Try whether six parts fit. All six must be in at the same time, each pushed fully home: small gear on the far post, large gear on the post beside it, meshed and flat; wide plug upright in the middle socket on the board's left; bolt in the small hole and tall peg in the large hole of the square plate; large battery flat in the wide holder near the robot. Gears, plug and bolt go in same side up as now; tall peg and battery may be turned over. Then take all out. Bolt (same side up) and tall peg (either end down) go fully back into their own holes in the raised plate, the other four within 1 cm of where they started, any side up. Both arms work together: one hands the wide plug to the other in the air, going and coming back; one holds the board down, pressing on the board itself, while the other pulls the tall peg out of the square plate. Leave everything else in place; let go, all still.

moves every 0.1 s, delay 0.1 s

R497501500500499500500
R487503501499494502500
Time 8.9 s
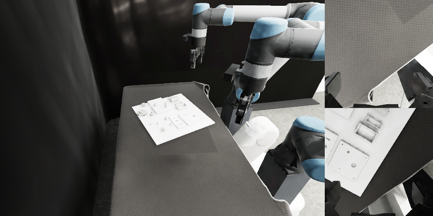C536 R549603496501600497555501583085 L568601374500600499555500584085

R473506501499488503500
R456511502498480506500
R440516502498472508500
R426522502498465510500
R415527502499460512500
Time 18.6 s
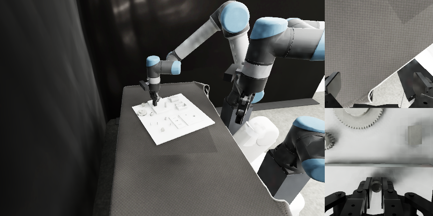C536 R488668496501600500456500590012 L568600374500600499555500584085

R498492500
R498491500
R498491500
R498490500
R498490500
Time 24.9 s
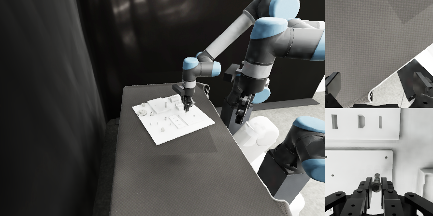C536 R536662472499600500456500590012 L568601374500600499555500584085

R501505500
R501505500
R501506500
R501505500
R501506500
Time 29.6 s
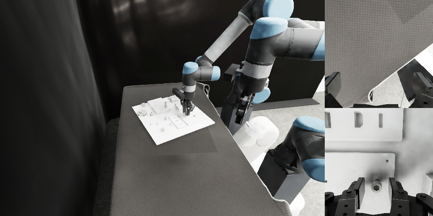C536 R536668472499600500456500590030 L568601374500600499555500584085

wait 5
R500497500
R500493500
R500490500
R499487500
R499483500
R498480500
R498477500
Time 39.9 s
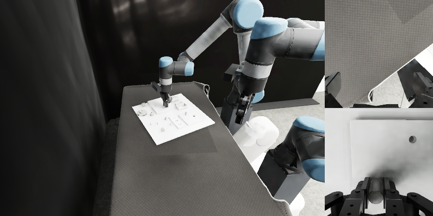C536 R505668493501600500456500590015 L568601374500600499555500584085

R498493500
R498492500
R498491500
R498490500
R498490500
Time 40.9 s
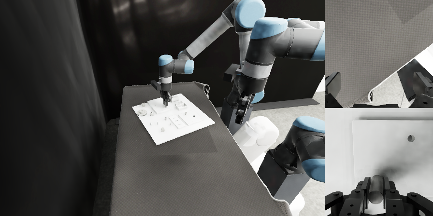C536 R505665493501600500456501590015 L568601374500600499555500584085

R498482500
R498485500
R498488500
R498491500
R498494500
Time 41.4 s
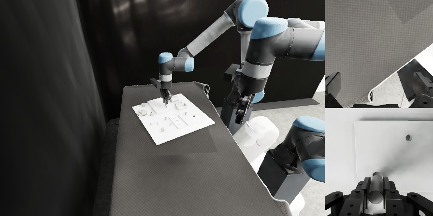C536 R505662493501600500456501590015 L568601374500600499555500584085

R498495500
R498497500
hold
hold
hold
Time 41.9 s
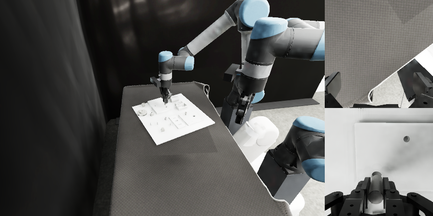C536 R505660493500600500456500590015 L568601374500600499555500584085

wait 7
R513499491
R543495470
R584492446
R621492430
R605494441
R612498446
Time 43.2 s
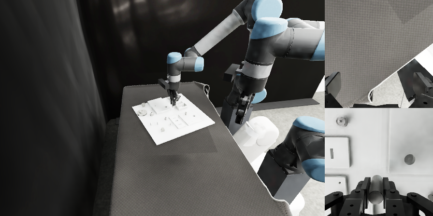C536 R520659482501600500456500590015 L568601374500600499555500584085

R594501460
R569502473
R545502483
R525501491
R512500496
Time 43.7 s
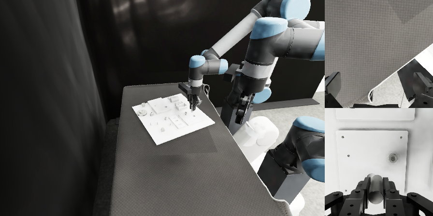C536 R545659470501600500456500590015 L568601374500600499555500584085

R506499498
R503499499
hold
hold
hold
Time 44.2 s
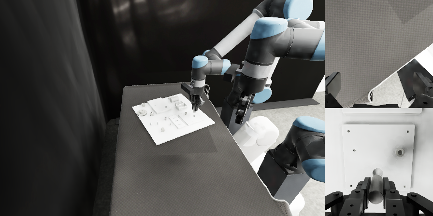C536 R548659469501600500456500590015 L568601374500600499555500584085

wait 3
R499503501
R499505500
R499507500
R500508500
R500509500
R501508500500500501490
R501508500
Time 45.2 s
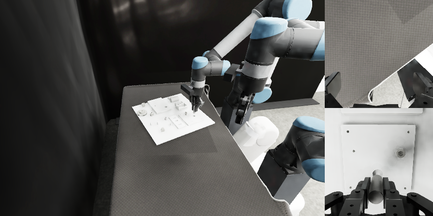C536 R548660469500600500456500590015 L568601374500600499555500584085

R501507500
R500506500
R500506500
R500506500
R500506500
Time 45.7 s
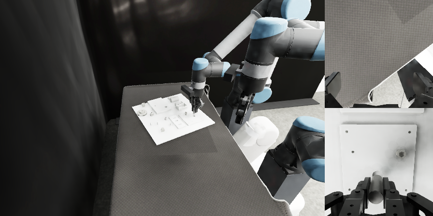C536 R548662469499600500456500590015 L568601374500600499555500584085

R501506500
R501505500
R501505500
R501505500
R500505500
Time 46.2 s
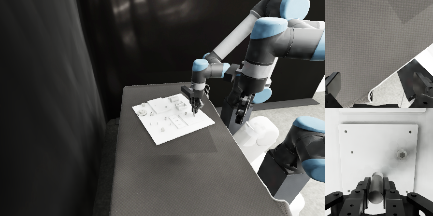C536 R548663469499600500456500590015 L568601374500600499555500584085

R500505500
R500505500
R500505500
R500504500
R501504500
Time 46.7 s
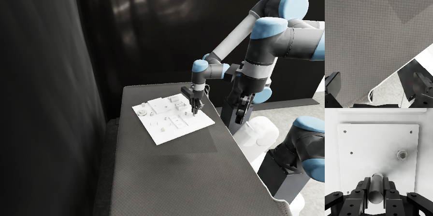C536 R548664469499600500456500590015 L568601374500600499555500584085

R501503500
R501502500
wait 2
R500501501
hold
R500501501
hold
R500502501
R500502501
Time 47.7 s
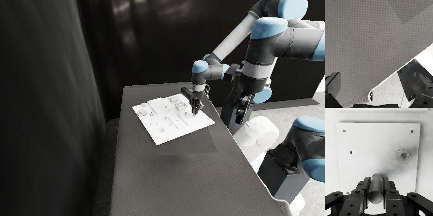C536 R548665469500600500456500590015 L568601374500600499555500584085

R500502500
R499502500
R499502500
R500502500
R500502500
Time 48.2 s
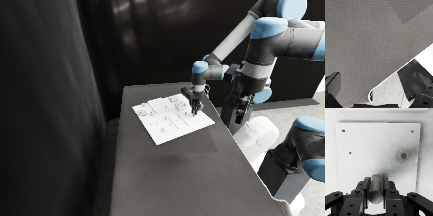C536 R548666469500600500456500590015 L568601374500600499555500584085

R500502500
hold
hold
hold
hold
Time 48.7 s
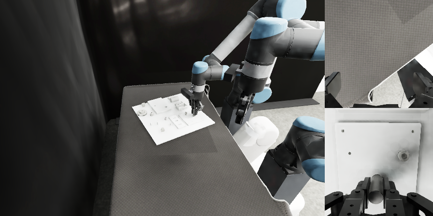C536 R548667469499600500456500590015 L568601374500600499555500584085

hold
R500501500
R500503500
R500504500
R500504500
R500504500
R500504500
R500503500
hold
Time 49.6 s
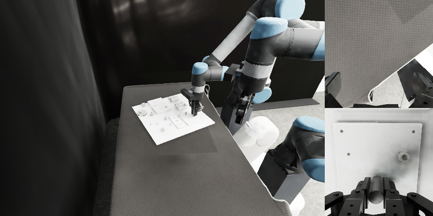C536 R548668469499600500456500590015 L568601374500600499555500584085

R500501500500500500519
R500501500500500500519
R500501500500500500519
R501501500500500500519
R501501500500500500511
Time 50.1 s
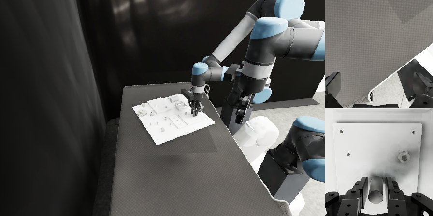C536 R548668469499600500456500590029 L568601374500600499555500584085

R500500500
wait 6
R500494500
R500488500
R500482500
R499478500
R499475500
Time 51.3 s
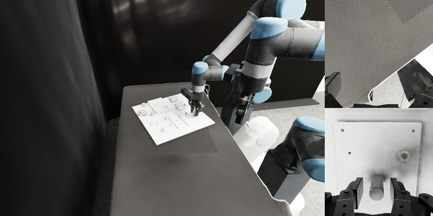C536 R548666469500600500456500590034 L568601374500600499555500584085

R499474500
R499477500500492500540
R499481499500484500540
R499484499500476500540
R499486499500471500540
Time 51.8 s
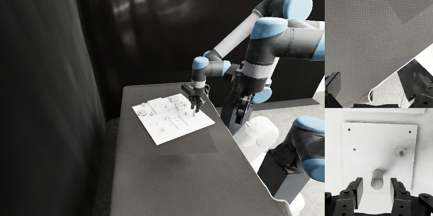C536 R548660469500600500451500587041 L568601374500600499555500584085

R499487500500468500528
R499488500500466501515
R499488500500466501500
R499489500500465501500
R499491500500474500500
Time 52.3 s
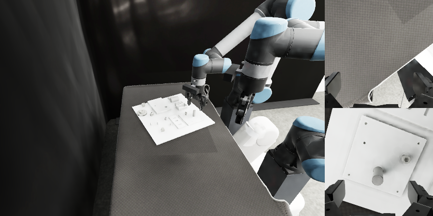C536 R548657469500600500426500567076 L568601374500600499555500584085

R499493500500482500500
R499495500500490500500
R499497500500495500500
R499497500
R499498500
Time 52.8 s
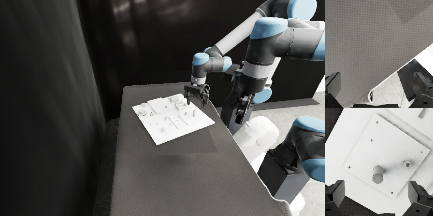C536 R548655469500600500415500552076 L568601374500600499555500584085

R499498500
hold
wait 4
R499501501500499500500
R497501503500497500500
R492502507500494500500
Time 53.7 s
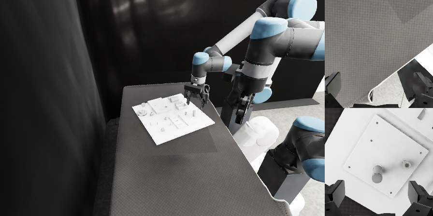C536 R548654469500600500414500551076 L568601374500600499555500584085

R487502512500490500500
R481503518500486500500
R476504524500482500500
R472505530500478500500
R469506535500475500500
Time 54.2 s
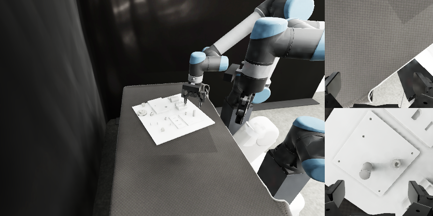C536 R544655473500600500409500541076 L568601374500600499555500584085

R466507540500472500500
R465508544500470500500
R465509548500469500500
R466510550500468499500
R467511552500468499500
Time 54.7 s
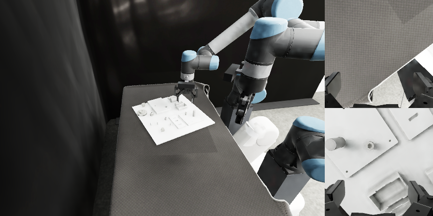C536 R534657485500600500401500514076 L568601374500600499555500584085

R469511553500468499500
R472511553500469500500
R475511552500471500500
R478510549500473500500
R481510544500476500500
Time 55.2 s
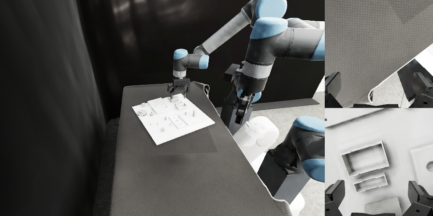C536 R525660501500600500402500482076 L568601374500600499555500584085

R485509539500479499500
R488507531500483499500
R492506523500488499500
R495504515500492500500
R497503509500495500500
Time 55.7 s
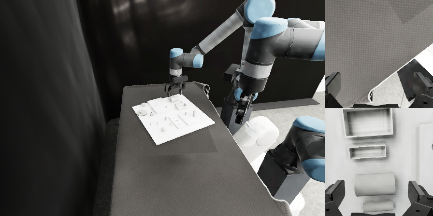C536 R521662512500600500407500462076 L568601374500600499555500584085

R498502504
R499502502
hold
hold
hold
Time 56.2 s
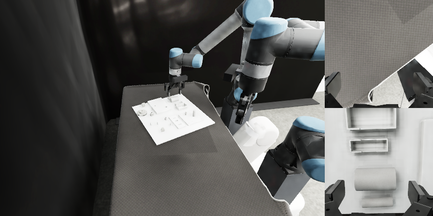C536 R520662514500600500409500459076 L568601374500600499555500584085

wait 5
R501503500
R501507501500499500500
R501511502500498500500
R502514502500497500500
R503513501
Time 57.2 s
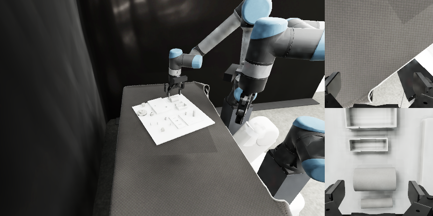C536 R520663514500600500409500458076 L568601374500600499555500584085

R503511501
R503510500
R502508500
R502506500
R502505500
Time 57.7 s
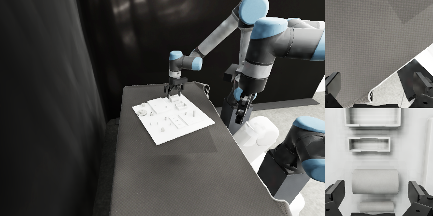C536 R520666514500600500410500457076 L568601374500600499555500584085

R502503499
R502503499
R502502499500500499460
R502501499500500499460
R501500500500500500460
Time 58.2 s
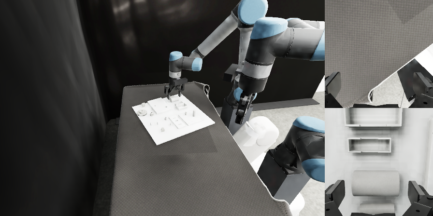C536 R521667514500600500410500457076 L568601374500600499555500584085

R501500500
R501500500500500500460
R500500500500500500460
R500500500500500500460
R500500500500500500460
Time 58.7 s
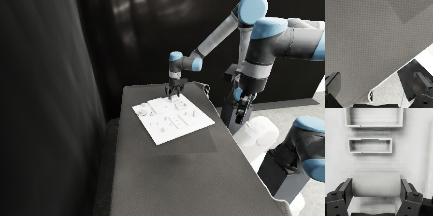C536 R521667514500600500410500457054 L568601374500600499555500584085

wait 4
R500498500
R500496500
R500490500
R500484500
R499483500
R498480500
R498477501
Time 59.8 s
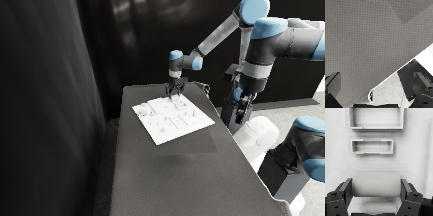C536 R521665514501600500410501457054 L568601374500600499555500584085

R497479501
R497483501
R497488501
R497492501
R497494501
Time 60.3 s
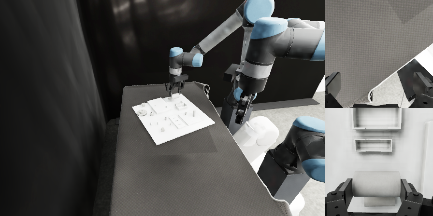C536 R521661514501600500410501457054 L568601374500600499555500584085

R498496501
R498497500
hold
hold
hold
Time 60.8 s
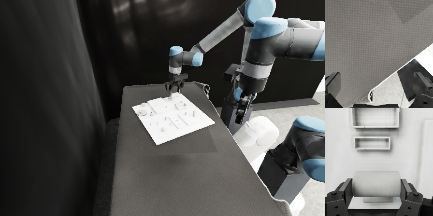C536 R521660514500600500410500457054 L568601374500600499555500584085

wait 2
R511501478
R532501439
R544501422
R540501431
R531501451
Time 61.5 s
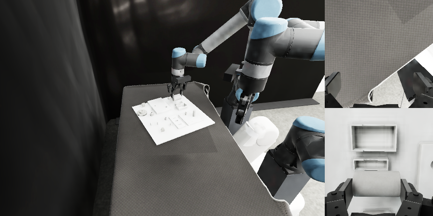C536 R525659504500600500410500457054 L568601374500600499555500584085

R519501472
R510501486
R506501494
R503501497
R502501499
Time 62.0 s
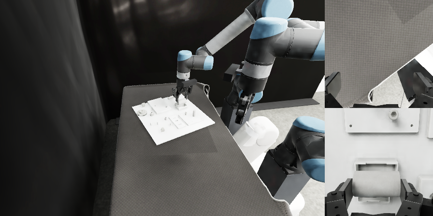C536 R531660494500600500410500457054 L568601374500600499555500584085

hold
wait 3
R500503502500499500490
R500506502
R501506502
R501507501
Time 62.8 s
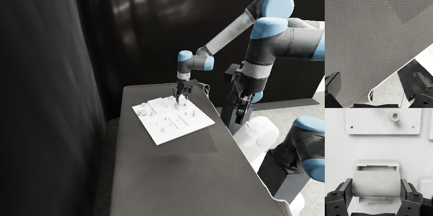C536 R532660494500600500410500456054 L568601374500600499555500584085

R501507501
R500507500
R500508500
R500508500
R500508500
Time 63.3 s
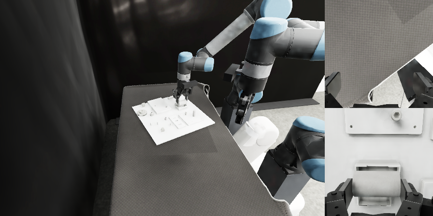C536 R532662494500600500410500456054 L568601374500600499555500584085

R500507500
R500506500
R499506500
R499505499
R499506499
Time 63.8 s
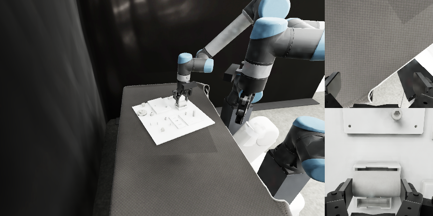C536 R531664494500600500410500456054 L568601374500600499555500584085

R500506499
R500505499
R500505500
R500505500
R501506500
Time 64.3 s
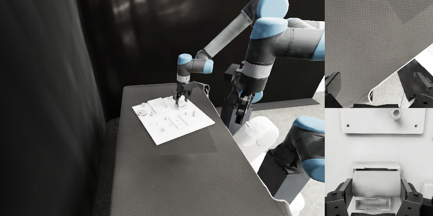C536 R531665494500600500410500456054 L568601374500600499555500584085

R501506500
R501506500
R501506500
R501505500
R500505500
